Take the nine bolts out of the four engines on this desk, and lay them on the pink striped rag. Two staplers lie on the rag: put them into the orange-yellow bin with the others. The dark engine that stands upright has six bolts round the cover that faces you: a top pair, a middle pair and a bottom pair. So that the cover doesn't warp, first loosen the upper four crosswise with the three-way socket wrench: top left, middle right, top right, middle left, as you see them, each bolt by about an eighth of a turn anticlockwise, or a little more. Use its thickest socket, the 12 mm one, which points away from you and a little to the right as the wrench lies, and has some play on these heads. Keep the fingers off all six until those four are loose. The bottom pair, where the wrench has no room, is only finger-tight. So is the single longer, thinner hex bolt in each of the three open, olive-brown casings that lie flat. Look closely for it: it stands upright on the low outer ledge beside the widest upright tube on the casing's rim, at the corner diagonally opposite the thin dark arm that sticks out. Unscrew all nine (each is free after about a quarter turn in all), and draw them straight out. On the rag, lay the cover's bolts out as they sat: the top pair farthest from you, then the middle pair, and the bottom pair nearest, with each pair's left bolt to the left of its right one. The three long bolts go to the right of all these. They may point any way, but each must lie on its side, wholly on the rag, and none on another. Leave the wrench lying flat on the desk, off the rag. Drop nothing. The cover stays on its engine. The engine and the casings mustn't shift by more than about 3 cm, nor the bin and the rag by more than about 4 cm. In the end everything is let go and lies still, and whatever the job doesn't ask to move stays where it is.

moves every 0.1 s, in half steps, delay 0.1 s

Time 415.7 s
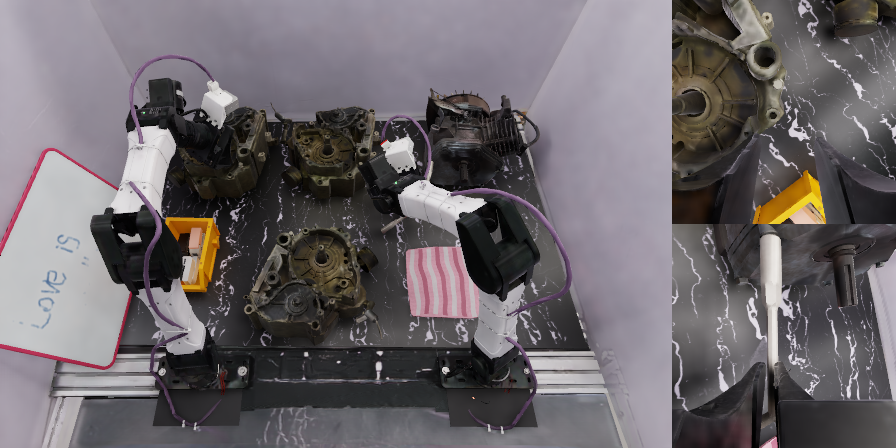C559 R557712403556546569576439479008 L435688411543574552577500436040

R504500502497500490493
R505502501496498493493
R504502500
R508504498499494498493
R510504497498492501493
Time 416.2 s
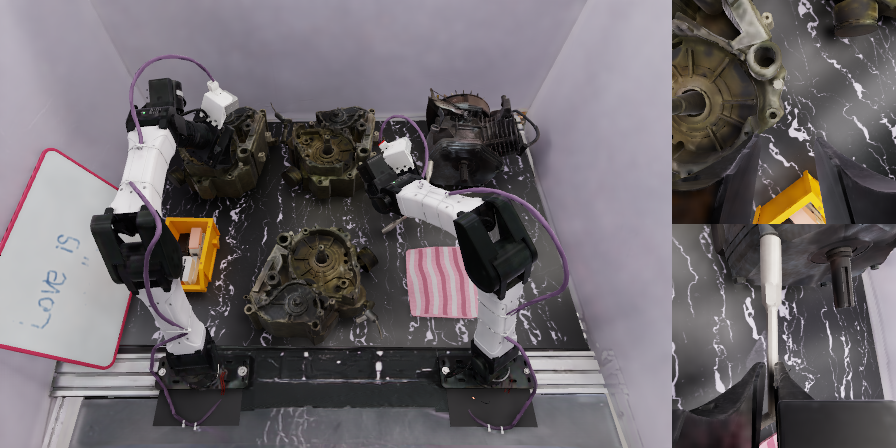C559 R558712403557545569575436481008 L435688411543574552577500436040

R510506494500490504493
R512506493501486509493
R514506492503486512493
R515506491499484514493
R513506490500486519493
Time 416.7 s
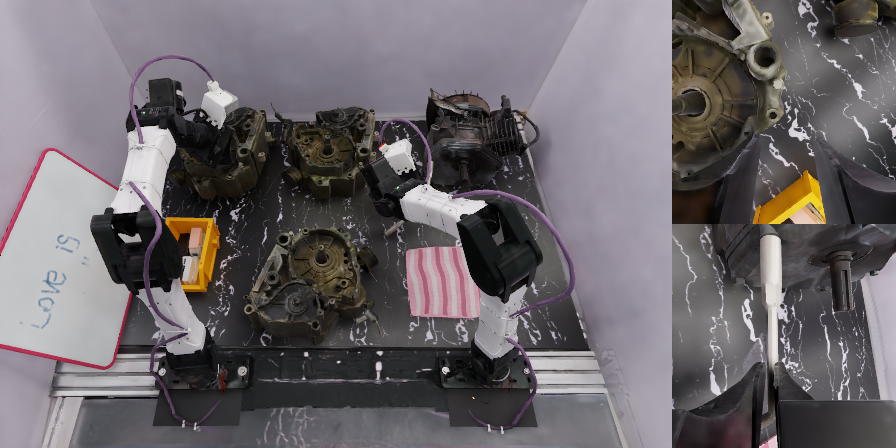C559 R559713403553545572575436484008 L435688411543574552577500436040

R512506488501486521493
R512508488500486523493
R511508487501488525493
R508508486499490522493
R507508484500490519493
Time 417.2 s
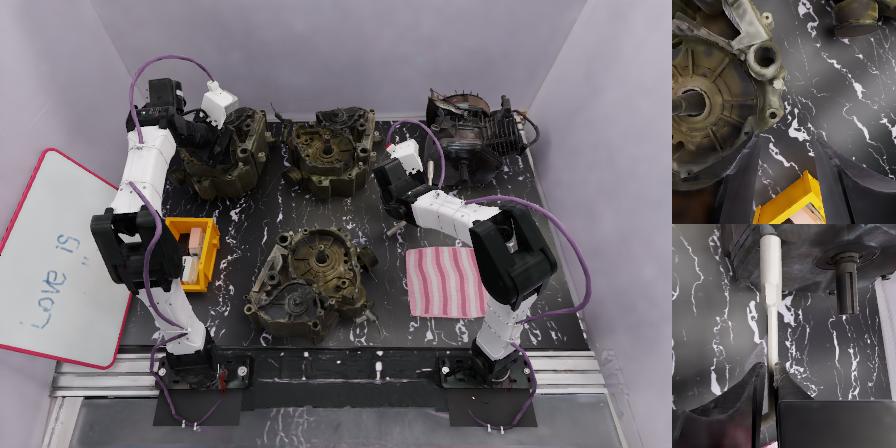C559 R560712403546548575581444487008 L435688411543574552577500436040

R505510481498492515493
R504510479499492514493
R505510476498494513493
R504510472497494511493
R502506468496494509493
